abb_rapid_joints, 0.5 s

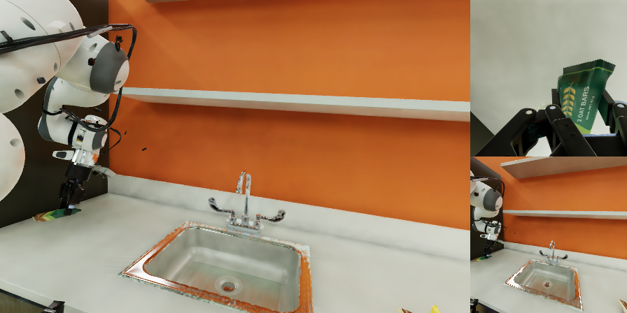R joints 12 48 28 -89 -7 119 -126, 489 414 174, -33 7 -94, -30 -95 3, 42. Camera -88 -352 521, 95 27 -14, 28 -96 7
MoveAbsJ [12.4,47.6,28.2,-89.5,-6.7,119.3,-125.8], vmax, fine, tool0;
g_MoveTo 42.1;

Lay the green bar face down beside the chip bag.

MoveAbsJ [9.2,24.1,22.0,-110.9,-14.7,121.4,-115.7], vmax, fine, tool0;
g_MoveTo 41.1;
